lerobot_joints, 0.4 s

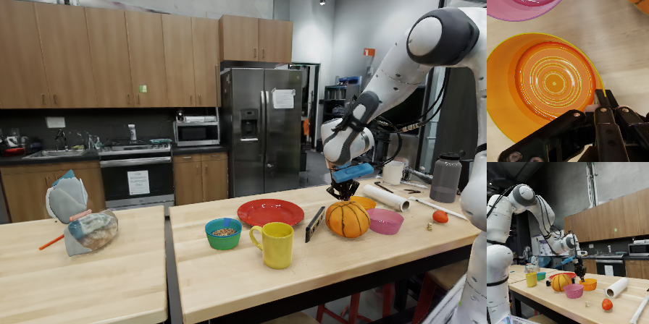R joints -13 12 -8 -130 -19 140 25, 474 -225 43, -13 -22 -97, 49 83 -25, 2. Camera -43 649 451, 79 -57 -24, -59 -81 -1
{"j1.pos": -12.8, "j2.pos": 12.3, "j3.pos": -8.1, "j4.pos": -130.2, "j5.pos": -19.1, "j6.pos": 139.5, "j7.pos": 25.0, "grip.pos": 2}

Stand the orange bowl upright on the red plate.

{"j1.pos": -12.3, "j2.pos": 6.4, "j3.pos": -7.2, "j4.pos": -127.4, "j5.pos": -17.3, "j6.pos": 130.2, "j7.pos": 24.9, "grip.pos": 0}
